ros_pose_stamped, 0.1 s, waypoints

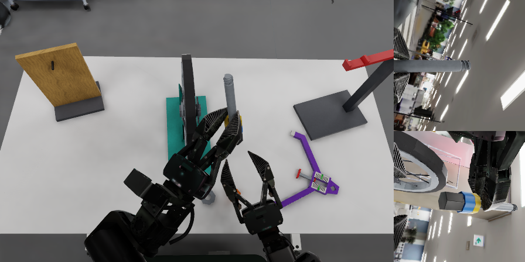R 390 -79 227, 86 39 34, 33 -92 22, 50. L 424 -48 361, 79 -55 28, -62 -73 30, 16. Camera 154 26 861, 43 -2 -90, 1 -100 3
right_pose: {position: {x: 0.3897, y: -0.0786, z: 0.2273}, orientation: {x: -0.542, y: -0.186, z: -0.816, w: 0.076}}
right_gripper: {position: 0.0496}
left_pose: {position: {x: 0.4243, y: -0.0479, z: 0.3615}, orientation: {x: 0.593, y: -0.086, z: 0.715, w: 0.360}}
left_gripper: {position: 0.0163}

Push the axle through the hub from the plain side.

right_pose: {position: {x: 0.3782, y: -0.0764, z: 0.2217}, orientation: {x: -0.566, y: -0.194, z: -0.797, w: 0.086}}
right_gripper: {position: 0.0499}
left_pose: {position: {x: 0.3912, y: -0.0278, z: 0.3965}, orientation: {x: 0.608, y: -0.202, z: 0.732, w: 0.231}}
left_gripper: {position: 0.0000}
